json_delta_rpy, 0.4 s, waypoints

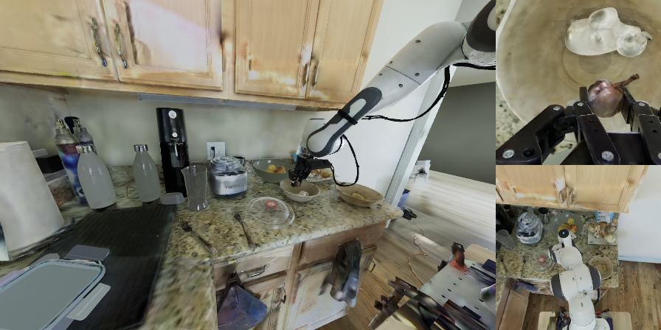R 614 134 66, 16 2 -99, -3 100 1, 37. Camera 83 654 392, 87 -38 -31, -38 -92 4

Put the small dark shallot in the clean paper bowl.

{"arm": {"position": {"x": 13.6, "y": 3.3, "z": -31.6}, "rotation": {"roll": -0.2, "pitch": -0.4, "yaw": 1.6}, "grip": 0.00}}
